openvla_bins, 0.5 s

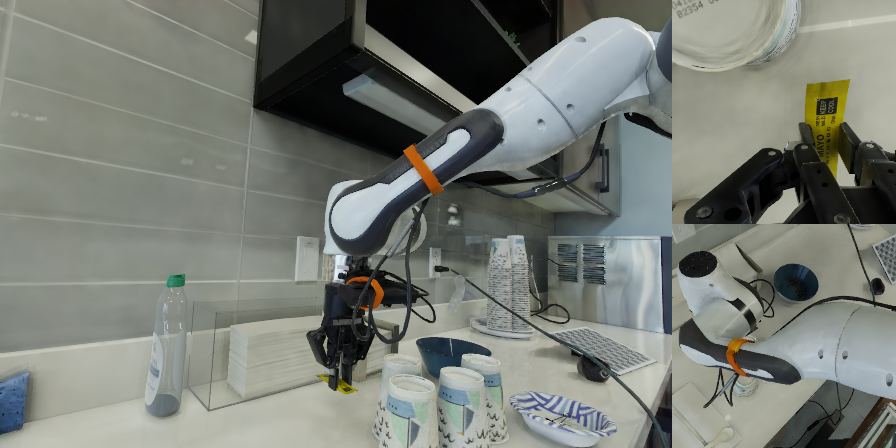R 7 272 567, -6 99 -9, -83 -10 -55, 25. Camera 283, 6 -99 8

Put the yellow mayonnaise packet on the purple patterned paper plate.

134 82 132 128 130 127 1
